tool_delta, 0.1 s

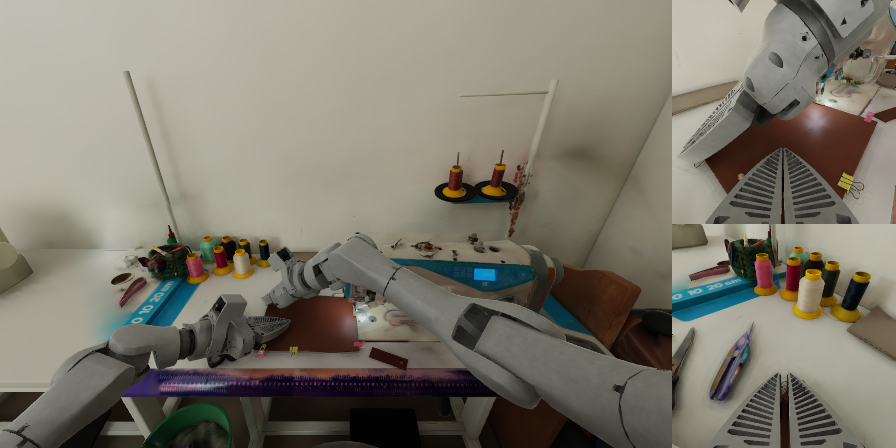R -203 553 611, -60 67 44, 60 1 80, 7. L -136 562 523, 67 44 60, 67 1 -74, 0. Base. Camera 583, 0 45 89, 100 0 0

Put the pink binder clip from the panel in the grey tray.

R503501504500500500493 L496500500500499500500 B500500500
